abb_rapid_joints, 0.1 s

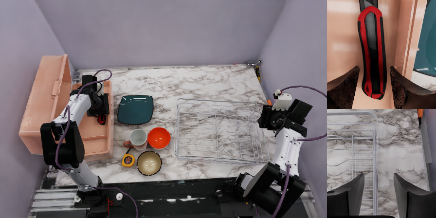R joints -38 65 49 -29 -23 -22, 275 -443 153, 75 -7 -65, -11 -99 -1, 48. L joints 1 99 74 -40 0 -3, 380 323 91, 42 4 -91, 9 -100 0, 51. Camera -154 17 924, 55 -1 -84, -3 -100 -1
T_ROB_R: MoveAbsJ [-38.0,65.3,49.0,-29.0,-23.4,-21.6], vmax, fine, tool0;
T_ROB_R: g_MoveTo 48.5;
T_ROB_L: MoveAbsJ [1.5,99.2,74.4,-40.3,-0.2,-3.3], vmax, fine, tool0;
T_ROB_L: g_MoveTo 51.5;

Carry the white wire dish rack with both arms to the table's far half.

T_ROB_R: MoveAbsJ [-38.0,65.3,49.0,-28.9,-23.4,-21.6], vmax, fine, tool0;
T_ROB_R: g_MoveTo 47.6;
T_ROB_L: MoveAbsJ [0.1,96.2,80.9,-48.0,-0.4,-4.6], vmax, fine, tool0;
T_ROB_L: g_MoveTo 51.8;
